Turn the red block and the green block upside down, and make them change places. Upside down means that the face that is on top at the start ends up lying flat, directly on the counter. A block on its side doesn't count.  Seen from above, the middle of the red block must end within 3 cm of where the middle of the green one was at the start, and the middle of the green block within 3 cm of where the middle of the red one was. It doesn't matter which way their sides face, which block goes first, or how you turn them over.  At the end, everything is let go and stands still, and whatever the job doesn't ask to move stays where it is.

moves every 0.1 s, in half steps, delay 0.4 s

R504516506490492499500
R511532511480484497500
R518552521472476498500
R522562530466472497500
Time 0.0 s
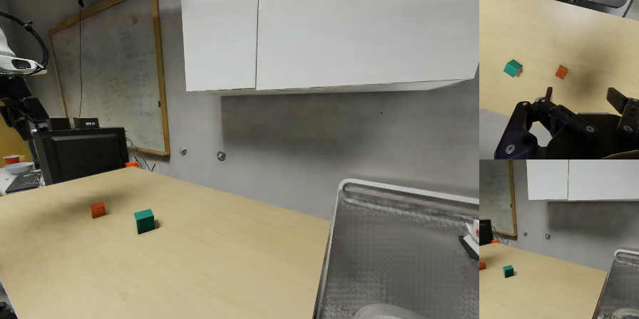C514 R355524383520597509407517532089e331443258

R525568538462470497500
R525568544462470497500
R527568546462470499500
R529566546462470499500
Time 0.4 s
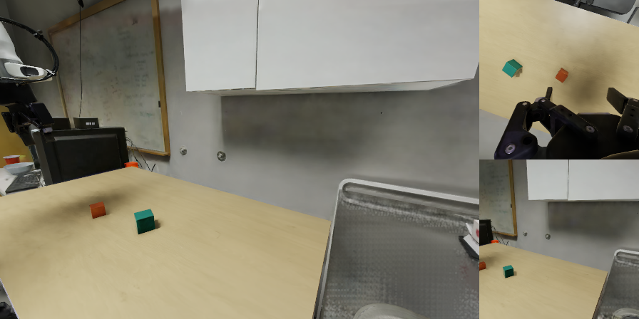C514 R356529383521598504405520524089e333441263

R529566546462470499500
R529564546462470499500
R527566546462470499500
R529566546462470499500
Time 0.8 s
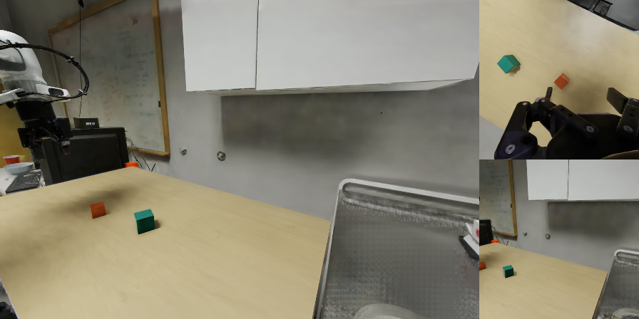C514 R359540388523597490403524506089e339438280

R529566544462470499500
R529568544464470499500
R527562538464472499500
R525558534464472497500
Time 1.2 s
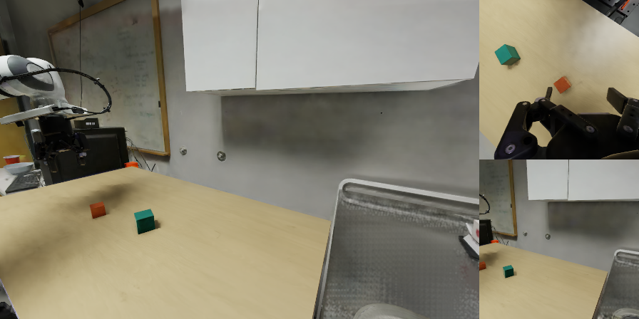C514 R363551393527594477404525487089e346440298

R520548529464470497500
R516540525464470497500
R513530519464470497500
R513522515464470497500
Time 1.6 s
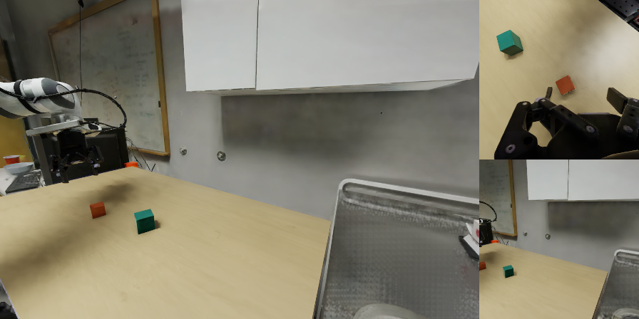C514 R367562398532588466407522469089e353445315

R513516513464470497500
R513512511464472497500
R511506509474480498500
R511504509474480498500
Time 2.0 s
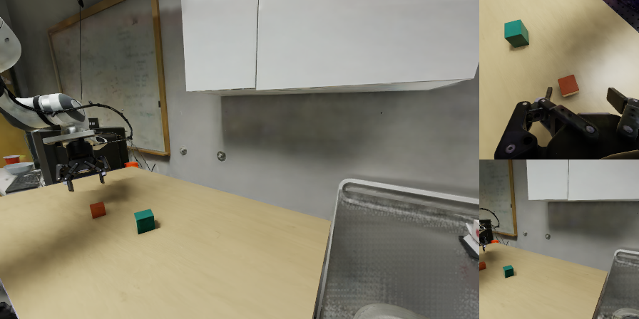C514 R369570400539581456414516452089e356453327

R515502507472476496500
R514504505474478496500
R512508503476480496500
R510504505484486497500
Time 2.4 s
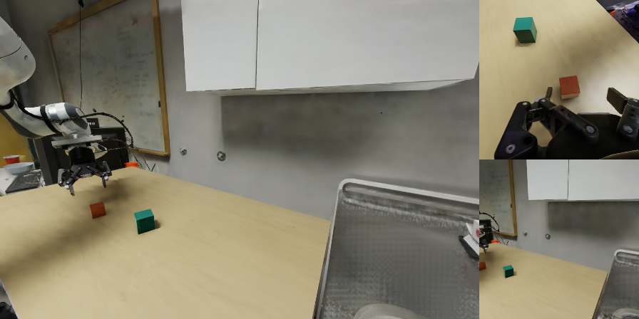C514 R369573400546573450421509440089e357459335

R510498505490492497500
R510490505494496498500
R512486505
R510486505
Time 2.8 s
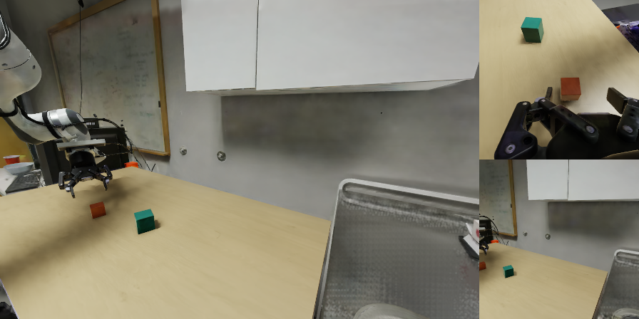C514 R370575400552567447427502431089e356463339

R510486503
R508490503
R504494502
hold
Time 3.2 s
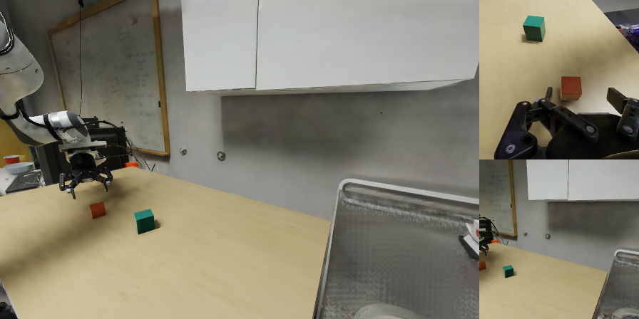C514 R371576400553566446429500430089e356464341

hold
hold
hold
hold
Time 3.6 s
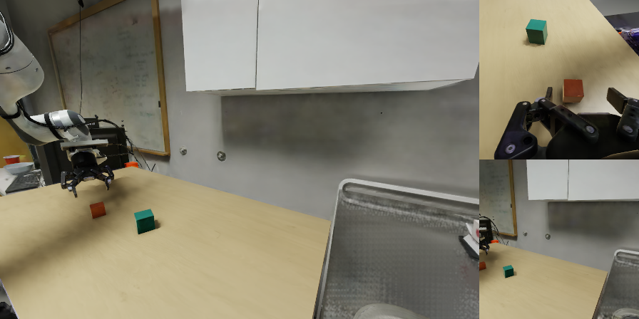C514 R372574400554565446429500429089e356464341

R509524491500502500500
R519544483500506500500
R522562478
R524576476
R518572479
R513562481508502499500
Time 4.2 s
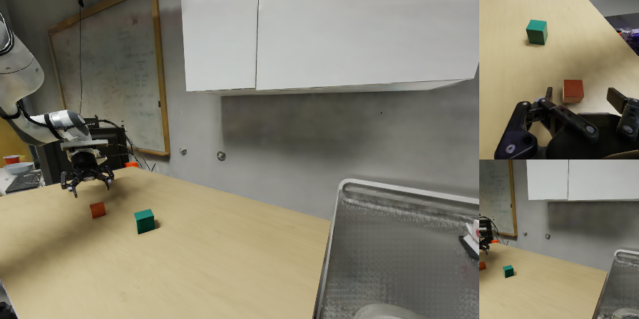C514 R372575400554564445429500430089e356465341

R505544488508502499460
R501528492508502501460
R500518496510502501460
R500514496510502501460
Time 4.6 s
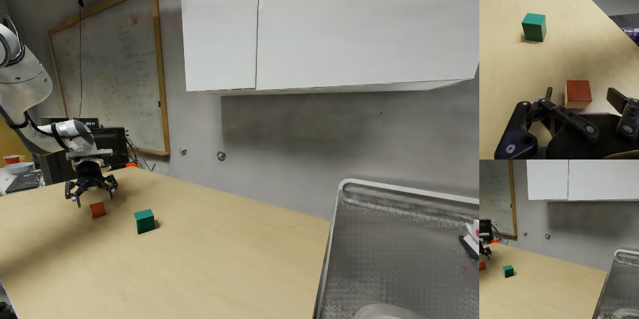C514 R376583397554562443428497430089e357468344

R500512496510504501460
R500512494510504501460
R498492496510504501460
R496474498510504501461
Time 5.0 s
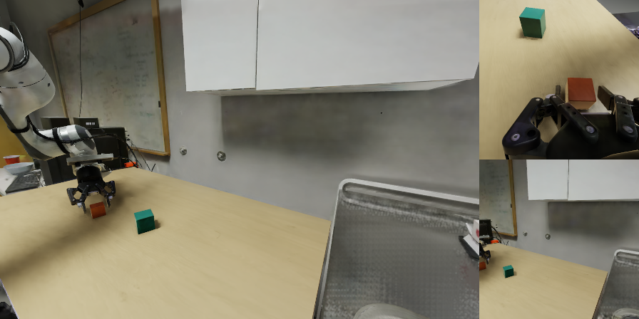C514 R377586396554562443429497430060e358469344

R497456490521504512461
R499438482532504522461
R498446474528504520490
R500454470517502515490
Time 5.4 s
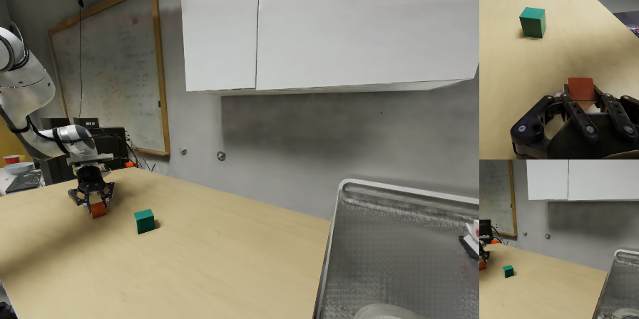C514 R377587396554562443428498430040e358469344

R494474472509500509490
R486494479505500508490
R485502483503500508490
R485502487503500508490
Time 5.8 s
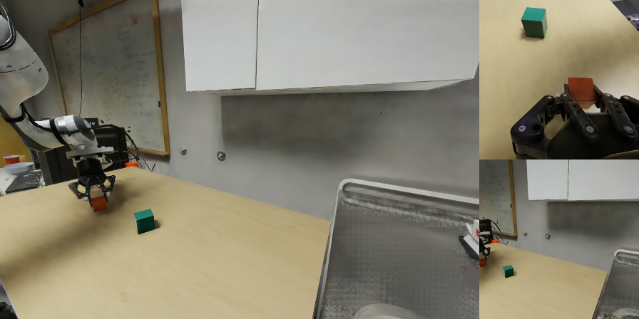C514 R378580397549571449427501432040e360461337

R491496491502500506490
R496492494
R500492498
R500496500
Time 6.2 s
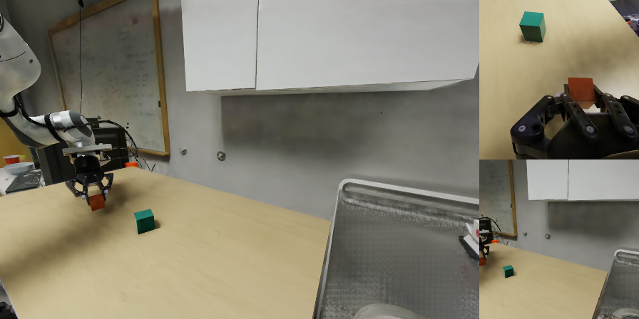C514 R378579395548573451427501431040e359458333

hold
hold
hold
hold
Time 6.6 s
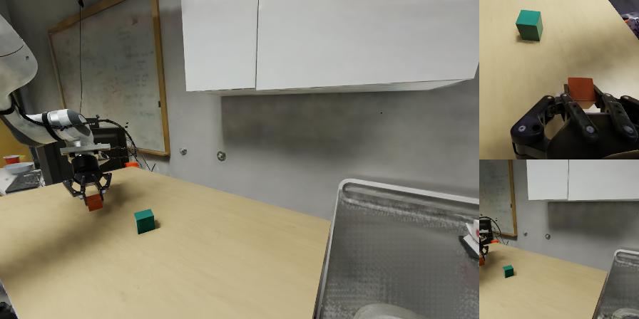C514 R377578394546574452427501431040e359456332

hold
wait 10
R500498504
hold
hold
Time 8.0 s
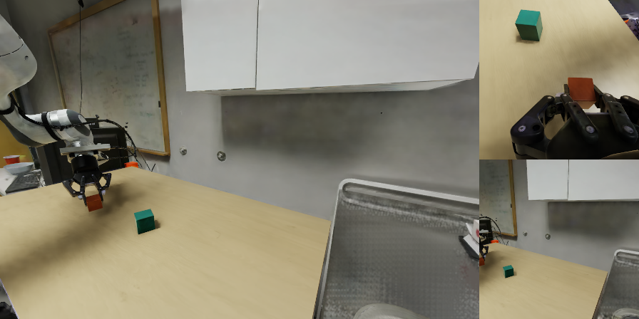C514 R377578394546574452427500431040e359456332

hold
hold
R502500494513502511490
R503498490526502522490
R508494477534502530490
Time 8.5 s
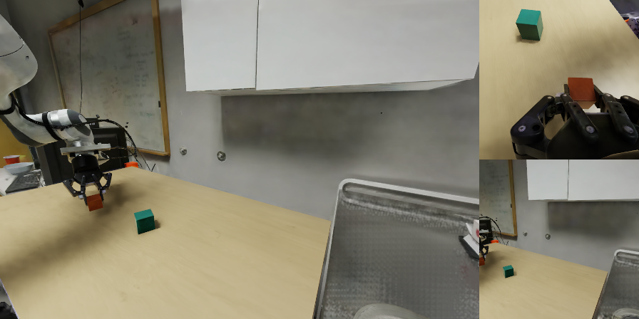C514 R377578394546574452427501431040e360456331

R517484461539502533490
R518478449543502533490
R514476443543502533490
R512478439542502531490
R510480441544502531490
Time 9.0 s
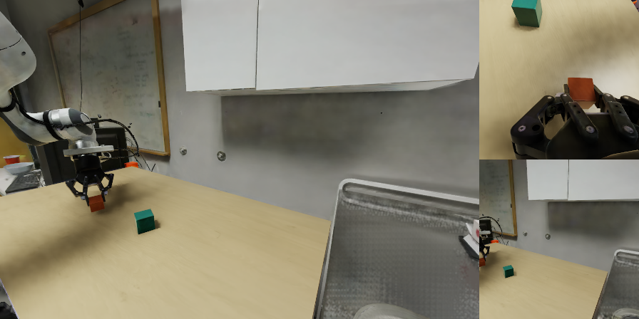C514 R376581397536584460426500432040e361453327

R510484443544502531490
R512486443544502529490
R516490445544502529490
R516492447544502527490
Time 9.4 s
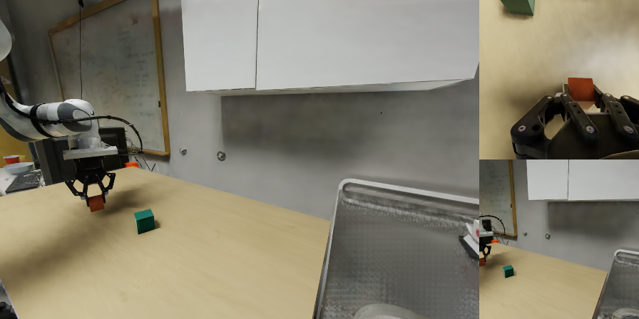C514 R378580394519595476425499434040e360446314

R516494449544502527490
R517494453542502527490
R513496457542500527490
R509498461542500527490
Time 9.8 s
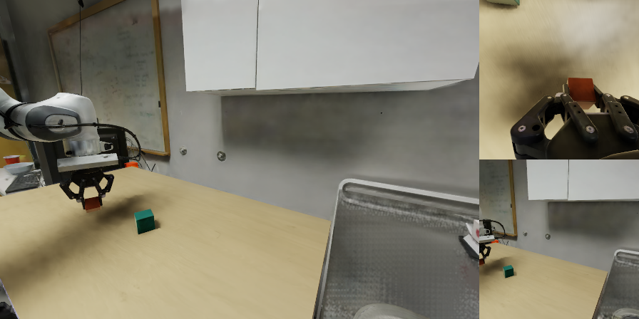C514 R379580389497600501424498435040e354441301

R507502465544500527490
R504506468542500529490
R498508472538500527490
R496510478532500526490
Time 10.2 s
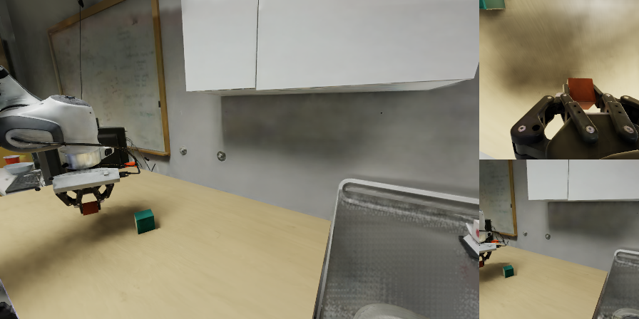C514 R381580385479595523422498437040e353439296

R495516482526498520490
R495520486519498517490
R493520490513498511490
R494520494507498508490
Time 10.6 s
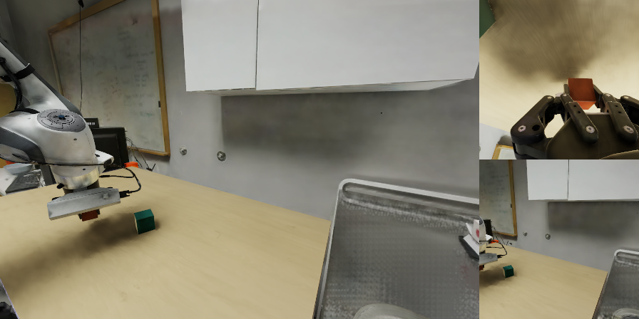C514 R383582381467584542421500438040e355439295

R494510498504498504490
R496508502504498504490
R496508504504500504490
R496512502
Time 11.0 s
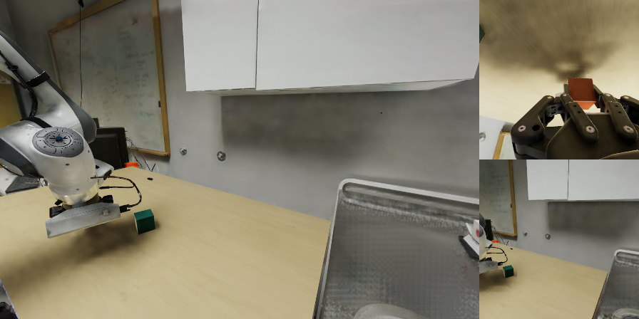C514 R383585378462578549421500438040e359440297

R496516502
R498512502
R498508502
hold
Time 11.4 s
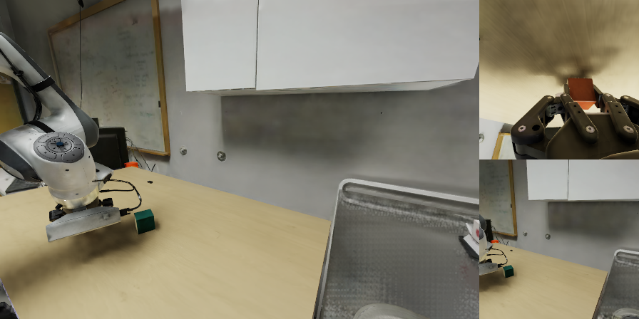C514 R383587378461578549422500438040e360441299

hold
hold
hold
R498498500504500502540
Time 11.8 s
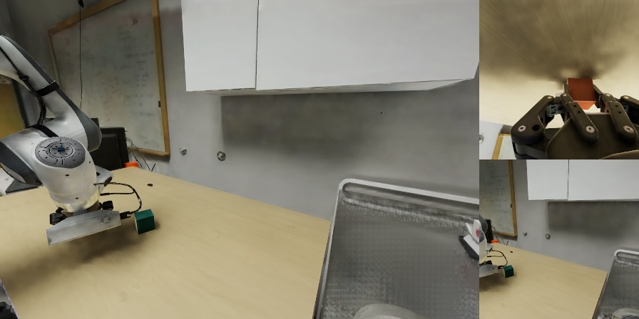C514 R382589378461578549422499438040e362441301

R498496500502500502540
R500494498502500502540
R500492498502500502540
R508476493500500500531
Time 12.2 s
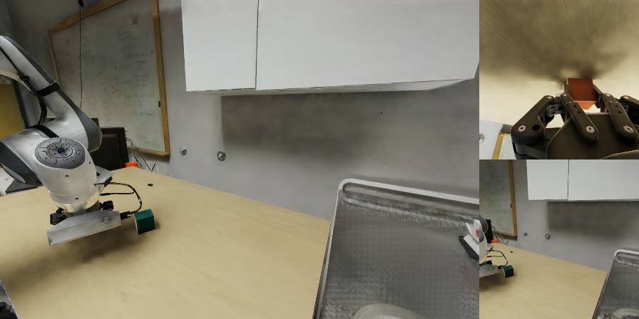C514 R382589379461577550422500438040e362441301

R513458489500500500521
R527440484500498500511
R539424481
R553420482
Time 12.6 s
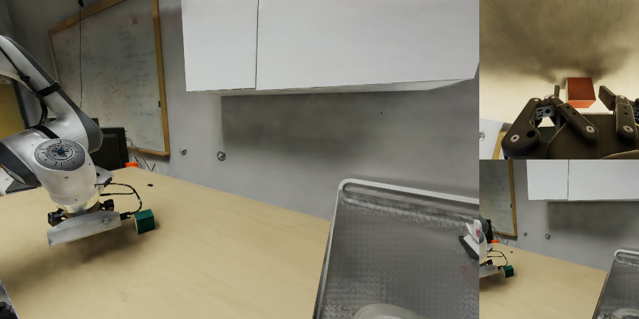C514 R382589379460577550421500438073e362441301

R561426483498504500500
R567438487496506500500
R572450491496506502500
R574464495496504502500
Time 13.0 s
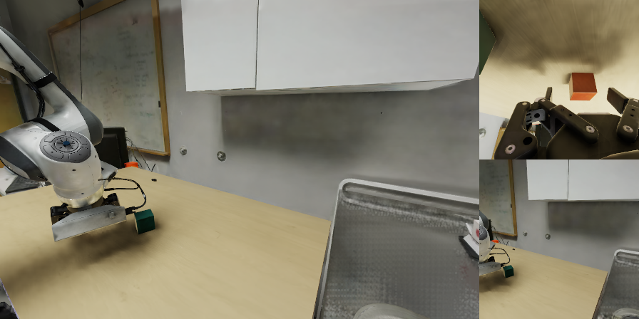C514 R387583377459576551423501437089e361440297

R578474498494504502500
R582484500494502502500
R584494502492502503500
R579502504492502505500
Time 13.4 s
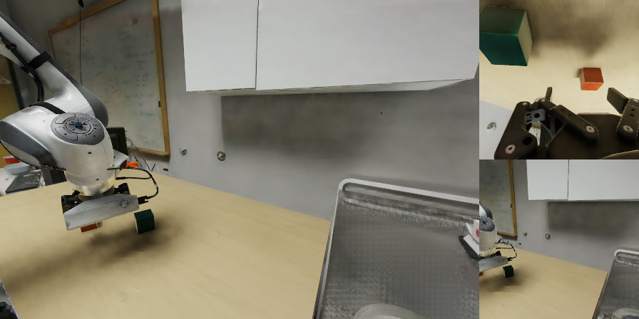C514 R398575376461576552422502438089e360439292

R573508505492502505500
R561510506492502505500
R550510504492502503500
R540508503492502503500
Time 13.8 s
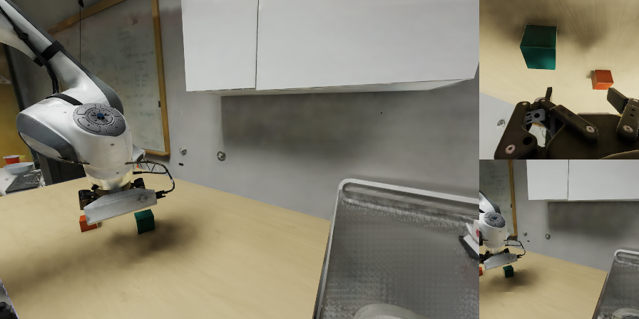C514 R409571376462576553421503439089e362440293

R532504504492502503500
R526502502494502502500
R522502500494502504500
R514500499494500504500
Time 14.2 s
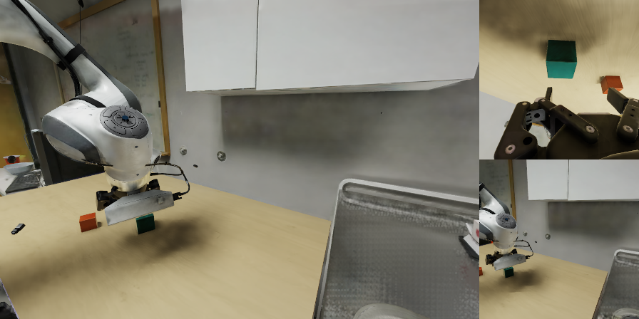C514 R420572376462576554420503440089e369442297

R512502499494500502500
R514502499492500503500
R514502499492500503500
R516502499492502503500
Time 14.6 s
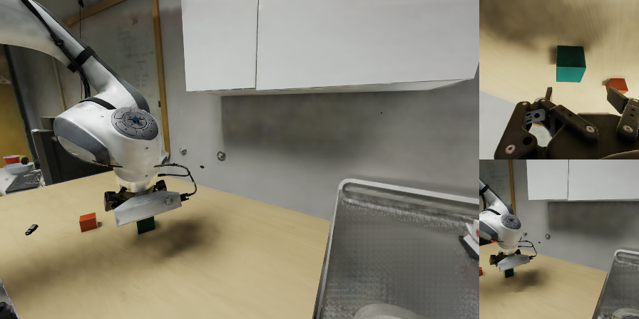C514 R425572377463575554419503441089e371443298

R512502497494502502500
R506500498494502502500
R500500498494500502500
R498498500494500502500
